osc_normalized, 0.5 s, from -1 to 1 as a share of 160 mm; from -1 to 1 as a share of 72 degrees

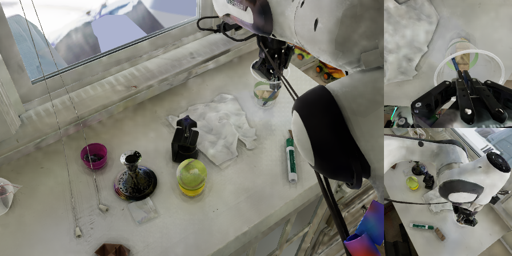R 601 -121 77, -23 -9 -97, 34 -94 0, 8. Camera -6 360 744, 62 -26 -74, -39 -92 0

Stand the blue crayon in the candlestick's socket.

[0.006, -0.004, 0.187, 0.000, -0.002, 0.042, 0.99]
